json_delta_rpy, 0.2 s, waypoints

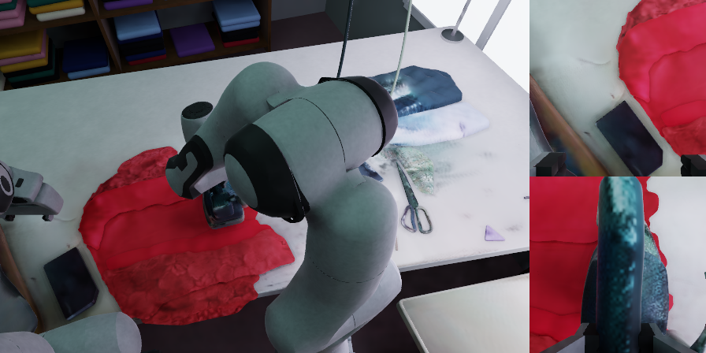R 418 -62 149, -5 -3 -100, 15 -99 2, 23. L 373 383 235, -1 0 -100, -22 -97 0, 78. Camera -150 -72 979, 56 -13 -82, -22 -97 0

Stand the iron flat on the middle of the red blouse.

{"right": {"position": {"x": 4.7, "y": 48.8, "z": 45.9}, "rotation": {"roll": 1.5, "pitch": -2.7, "yaw": -1.6}, "grip": 0.00}, "left": {"position": {"x": 0.0, "y": -0.1, "z": 0.2}, "rotation": {"roll": 0.1, "pitch": 0.0, "yaw": 0.0}}}
